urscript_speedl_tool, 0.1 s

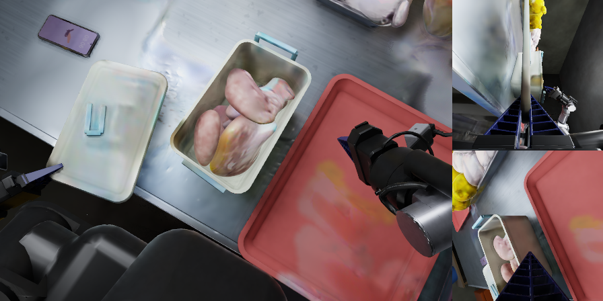R 237 678 158, -15 81 57, 42 57 -70, 0. L -394 799 120, 83 7 56, 6 -100 4, 13. Camera 914, 0 98 20, 100 0 0

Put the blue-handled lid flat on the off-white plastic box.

speedl(in_tool([0.000, 0.000, 0.000, 0.00, 0.00, 0.00]), a=5) # right
rq_move(255) # right
speedl(in_tool([0.005, -0.007, -0.002, 0.00, 0.00, 0.00]), a=5) # left
rq_move(255) # left
